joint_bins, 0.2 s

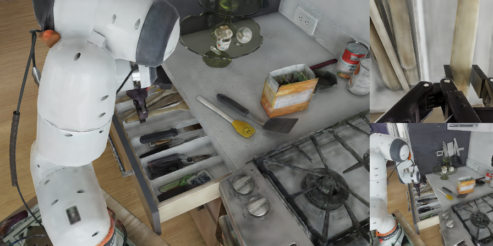R joints -22 18 50 -142 -30 150 -100, 395 239 -75, -1 -3 -100, -47 -88 3, 25. Camera -99 -367 762, 51 42 -75, 65 -76 1

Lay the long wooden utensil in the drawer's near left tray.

143 134 110 126 97 137 149 0
